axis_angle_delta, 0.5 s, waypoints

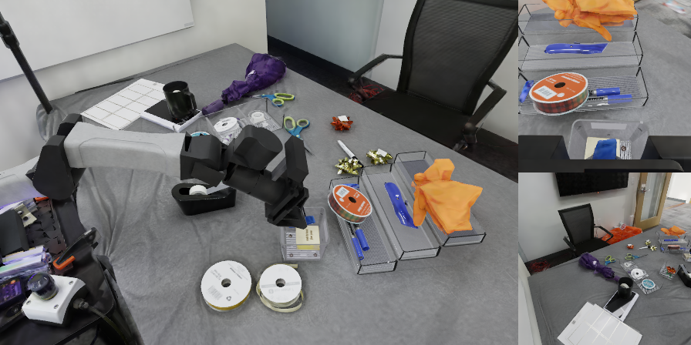R 570 -400 83, 66 -47 -59, -58 -81 0, 22. Camera 265 -733 624, 40 63 -67, 81 -58 -6

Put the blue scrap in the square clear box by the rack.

position: 0.6 -0.6 -0.7; rotation: -0.65 -0.62 -0.44 2.4; gripper: 1.2
